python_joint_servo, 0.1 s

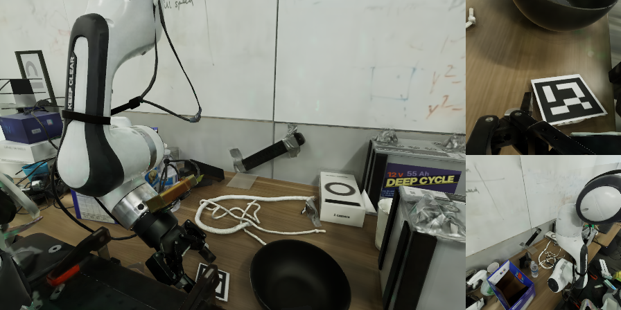R joints 12 39 8 -146 -81 127 -4, 285 -36 34, 4 -76 -65, -97 -19 15, 84. Camera 1 -245 416, 84 42 -34, 44 -90 -3
arm.servo_j([0.202, 0.682, 0.132, -2.541, -1.411, 2.210, -0.063])
arm.gripper.move(0.084)

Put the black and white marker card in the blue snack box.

arm.servo_j([0.199, 0.702, 0.117, -2.537, -1.464, 2.242, -0.013])
